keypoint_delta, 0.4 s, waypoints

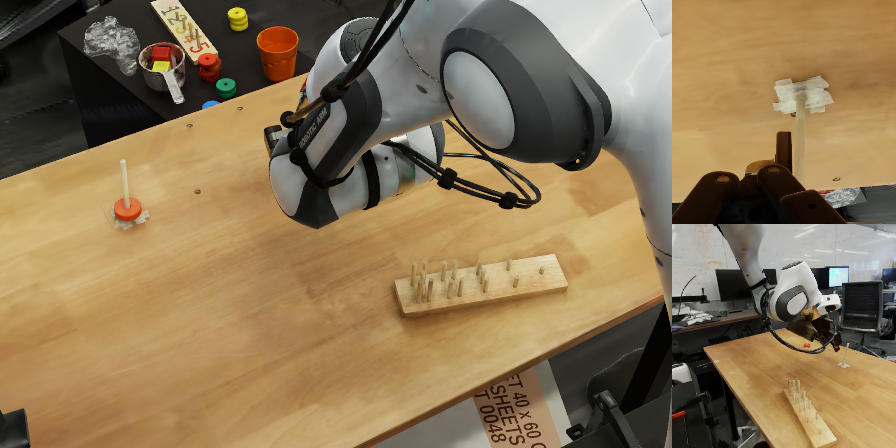R -39 909 911, -22 86 45, -93 -4 -37, 56. Camera 1003, 0 76 65, 100 0 0

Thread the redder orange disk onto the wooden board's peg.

R644494538524498494525502522
